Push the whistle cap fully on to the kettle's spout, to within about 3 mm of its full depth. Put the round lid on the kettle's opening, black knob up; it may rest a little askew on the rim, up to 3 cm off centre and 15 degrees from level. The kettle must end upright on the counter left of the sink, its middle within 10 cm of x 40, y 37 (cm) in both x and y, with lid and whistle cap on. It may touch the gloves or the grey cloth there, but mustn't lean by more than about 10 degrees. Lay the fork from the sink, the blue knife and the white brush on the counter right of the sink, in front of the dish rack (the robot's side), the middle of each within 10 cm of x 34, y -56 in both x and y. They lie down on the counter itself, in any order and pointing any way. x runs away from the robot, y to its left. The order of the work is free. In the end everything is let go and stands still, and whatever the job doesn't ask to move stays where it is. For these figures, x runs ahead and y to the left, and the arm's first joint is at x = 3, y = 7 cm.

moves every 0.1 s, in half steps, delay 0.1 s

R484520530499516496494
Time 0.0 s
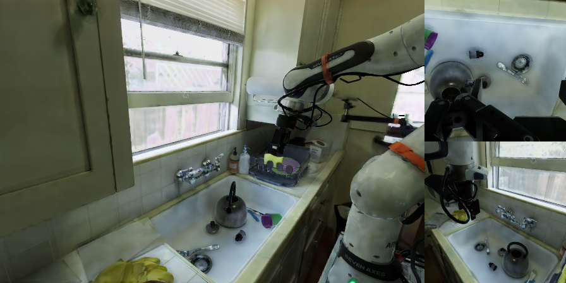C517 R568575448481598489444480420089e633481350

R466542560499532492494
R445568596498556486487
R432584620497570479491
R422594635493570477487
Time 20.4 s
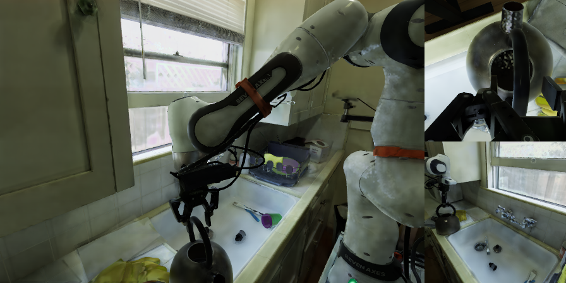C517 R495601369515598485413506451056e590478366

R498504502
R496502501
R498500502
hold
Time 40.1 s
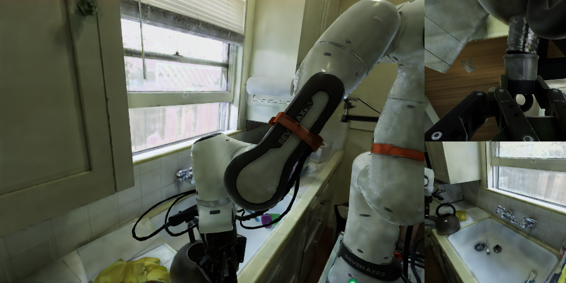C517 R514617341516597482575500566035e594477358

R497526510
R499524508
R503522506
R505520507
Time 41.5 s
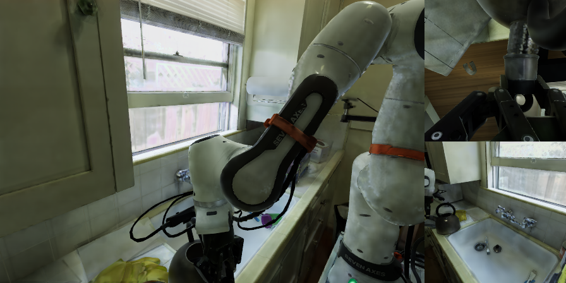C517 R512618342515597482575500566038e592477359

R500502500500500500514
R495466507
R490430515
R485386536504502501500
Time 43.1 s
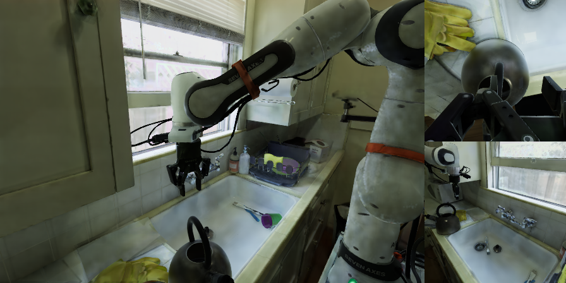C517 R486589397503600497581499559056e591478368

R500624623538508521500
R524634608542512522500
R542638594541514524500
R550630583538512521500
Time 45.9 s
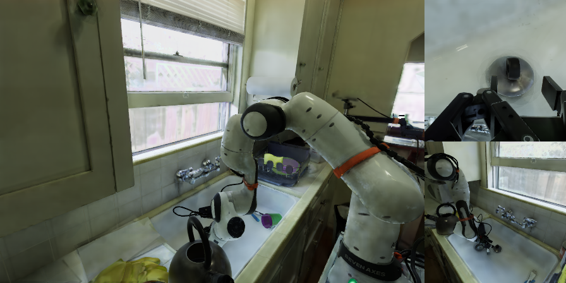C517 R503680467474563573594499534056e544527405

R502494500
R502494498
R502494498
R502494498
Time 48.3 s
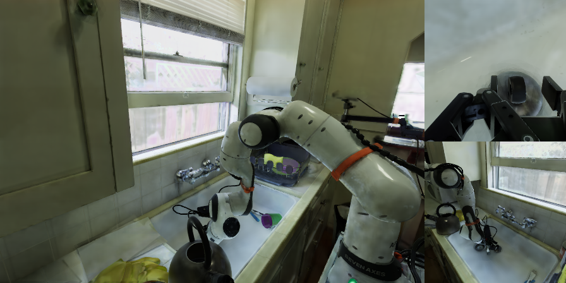C517 R499686477473561574595502533054e544536411

R497520506497496496460
R499516504499498496460
R501510504500500498468
R500504502500500498478
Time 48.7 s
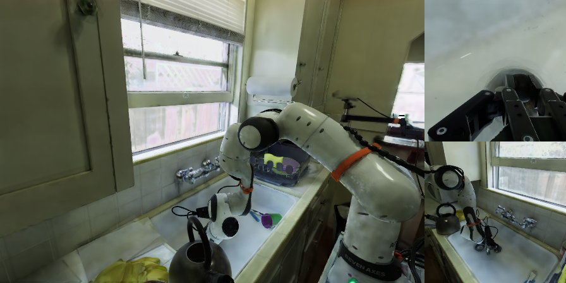C517 R498689477473563573594500534017e544538411

R502502500500500500484
R502502498500500500484
R504502499500502500484
R504502499
R504502499
R504502499
R504502499
R502502498
R502502498
R502502498
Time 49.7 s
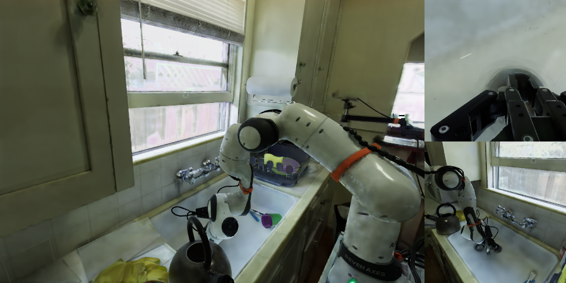C517 R498689478473563573594500534016e544538411

R503502496
R503502496
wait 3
R503458496
R503416494
R504368486500508500490
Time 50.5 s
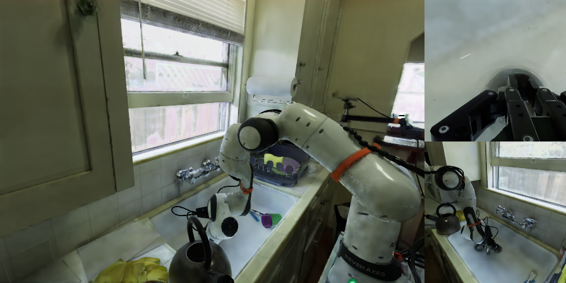C517 R499688478474563573594500533016e544537411

R503322478500518500490
R502308468502540500490
R502342466502534502490
R506358456502546502490
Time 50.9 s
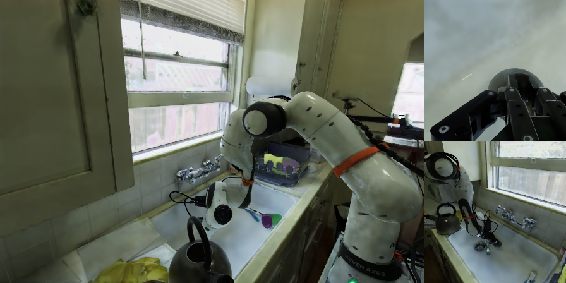C517 R499672477485564576598500519016e546525407

R514400468502536500490
R521392466504552499490
R523376461506566499490
R521356450506580499490
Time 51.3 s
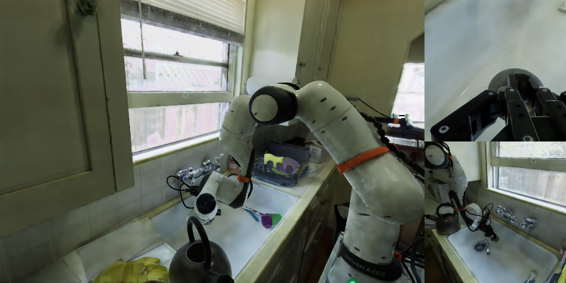C517 R499659471505565576600501493016e548515399

R516344438504584499490
R513346433504586499490
R513356435502586498490
R511372433502588498490
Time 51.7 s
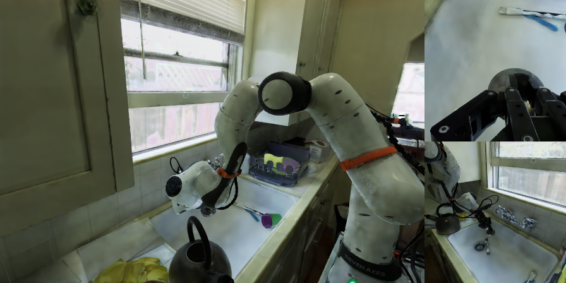C517 R502639460543565563582501443016e549508393

R507386432502588498490
R501400428502590498490
R496412425504592499490
R490430420506594499490
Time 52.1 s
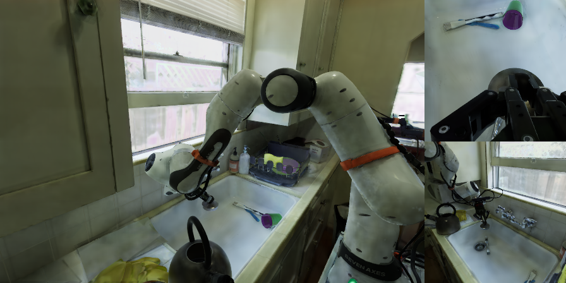C517 R504626450564565540553500415016e549507391

R487442416508594497490
R485452411509596495490
R483456411509596495490
R485460413507598495490
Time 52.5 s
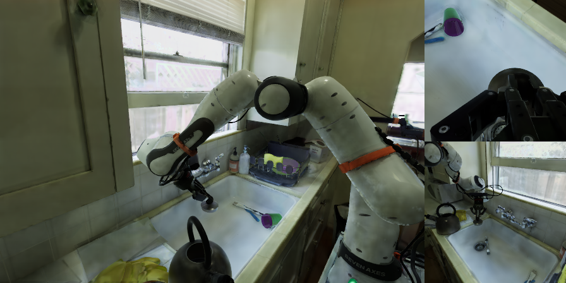C517 R503620435575566505507500400016e546512392

R487462414507598495490
R495460417507598495490
R501458415505598493490
R509456416505596493490
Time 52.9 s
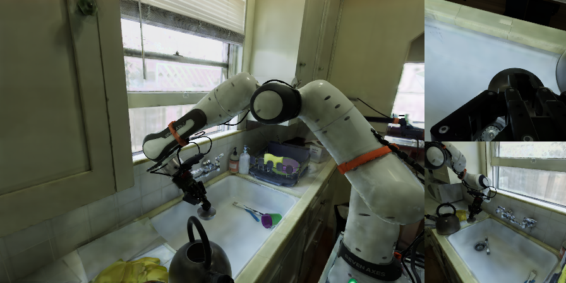C517 R500618420566566464452500412016e547514396

R519450416505596491490
R527450419505596493490
R534450422507596493490
R542452423505598493490
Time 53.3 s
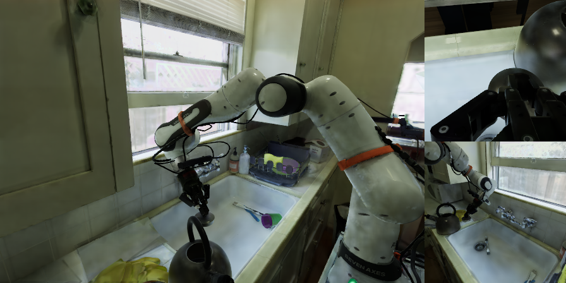C517 R498617410546564439420500440016e552508398

R548454424505598493490
R555456422505598491490
R559456421505598491490
R561456421503598492490
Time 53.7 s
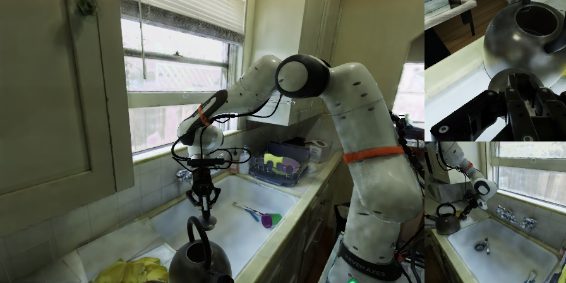C517 R500615402512564424401502486016e565496395

R563456422503596492490
R566458424503596492490
R566458424501596492490
R562458425501598494490
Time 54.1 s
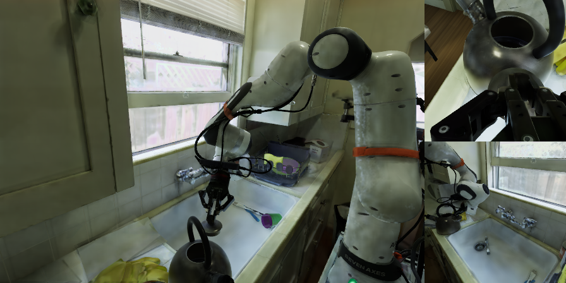C517 R503613395475564428407503536016e581484385

R558458427501596494490
R545460421501590494490
R531462417501584494490
R505466418501556496490
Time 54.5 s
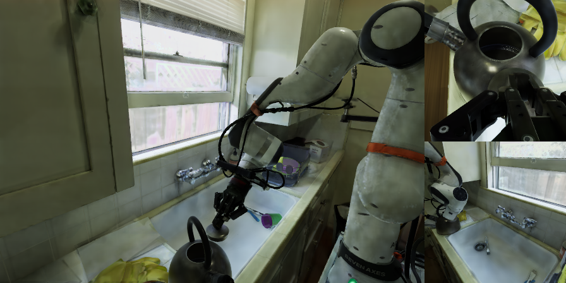C517 R507612387444565449436505576016e598477371

R482468421500530498490
R481472447498512500490
R488480468
R496484485
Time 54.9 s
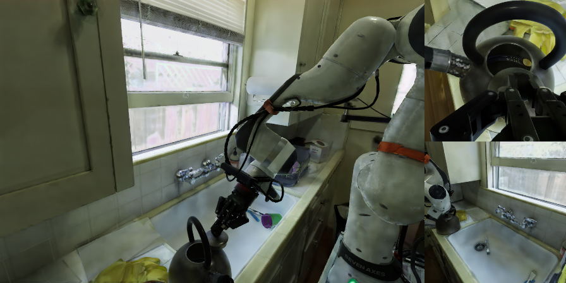C517 R506610378437567460450504586017e607476363

R499484492
R499484492
R499484490
R499484490
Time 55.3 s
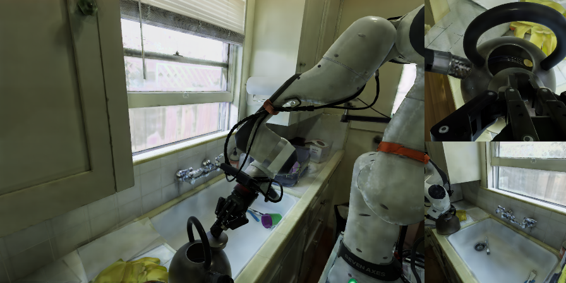C517 R505610378437567460451505587016e607476363

R499484490
R501488490
R505494493
R507500495
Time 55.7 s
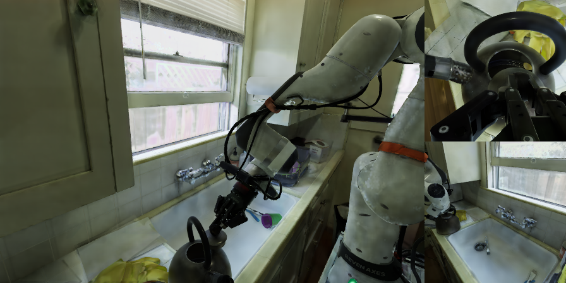C517 R504608377436566460451505587016e609476362

R506502497
R504502499
hold
hold
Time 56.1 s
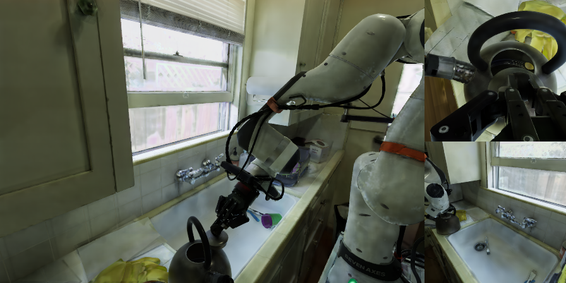C517 R505608376436566460451505587016e610476361

hold
hold
R481502491
R466504483
